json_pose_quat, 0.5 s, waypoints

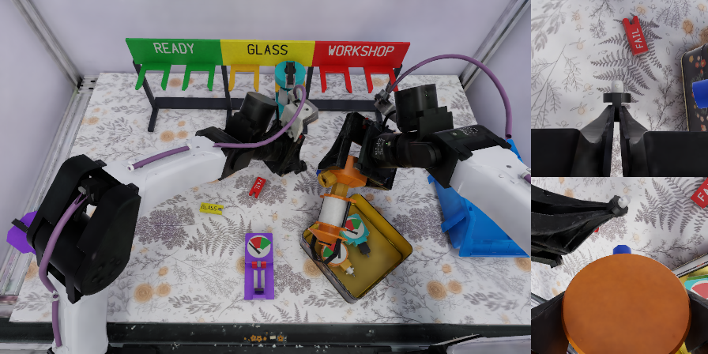R 348 -143 159, 46 47 -75, -4 -83 -55, 87. L 409 -66 89, 33 -74 -58, -83 -52 20, 7. Camera 14 7 708, 50 0 -87, 1 -100 1
{"right": {"position": [0.348, -0.143, 0.159], "rotation": [0.276, -0.932, 0.089, -0.219], "gripper": 0.087}, "left": {"position": [0.409, -0.066, 0.089], "rotation": [0.294, 0.799, -0.389, 0.352], "gripper": 0.007}}

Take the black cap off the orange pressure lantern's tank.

{"right": {"gripper": 0.047}, "left": {"position": [0.450, -0.075, 0.054], "rotation": [0.235, 0.775, -0.434, 0.396], "gripper": 0.000}}
